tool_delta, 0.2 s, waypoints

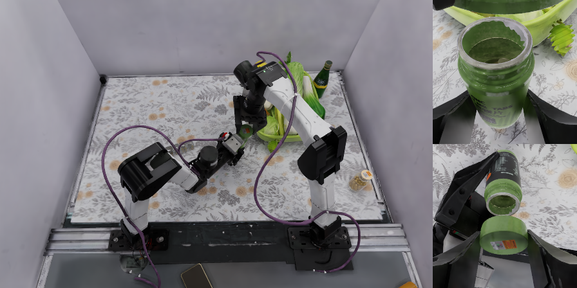R 81 756 504, -18 98 11, 98 17 7, 48. L 62 871 518, 68 11 73, 70 19 -69, 49. Camera 950, -2 86 51, 100 2 0

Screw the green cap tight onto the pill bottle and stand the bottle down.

R502502510499496501456 L490507498497497502457
